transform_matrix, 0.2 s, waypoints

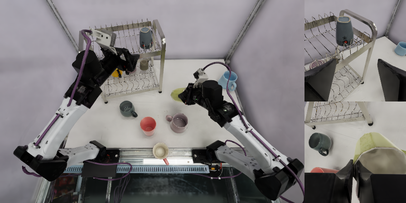R 263 -131 232, 74 50 -44, 33 -85 -41, 6. L 339 107 445, 85 -52 6, -53 -85 6, 74. Camera -125 2 848, 50 2 -87, 0 -100 -2
right matrix: 0.579 0.331 0.745 0.263 -0.164 -0.848 0.504 -0.131 0.798 -0.414 -0.437 0.232; gripper: 0.006
left matrix: -0.020 -0.527 0.850 0.339 0.086 -0.847 -0.524 0.107 0.996 0.062 0.062 0.445; gripper: 0.074

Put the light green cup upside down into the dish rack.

right matrix: 0.325 0.613 0.720 0.249 -0.197 -0.701 0.686 -0.081 0.925 -0.365 -0.107 0.316; gripper: 0.000
left matrix: 0.201 -0.499 0.843 0.309 0.377 -0.755 -0.536 0.094 0.904 0.426 0.036 0.441; gripper: 0.091
